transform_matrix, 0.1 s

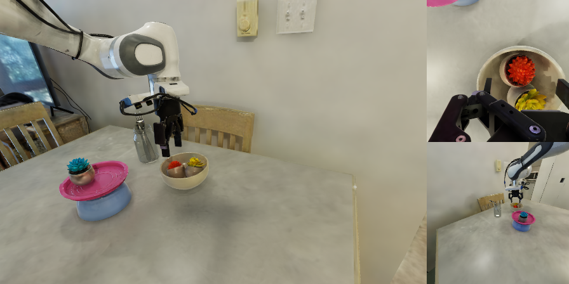R 713 -58 116, -15 -5 -99, 95 27 -15, 84. Camera 288 -466 428, 76 46 -45, 49 -87 -7
matrix: -0.277 0.950 -0.146 0.713 0.961 0.272 -0.050 -0.058 -0.008 -0.155 -0.988 0.116; gripper: 0.084

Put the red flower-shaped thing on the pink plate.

matrix: -0.243 0.958 -0.152 0.713 0.968 0.230 -0.099 -0.065 -0.060 -0.172 -0.983 0.098
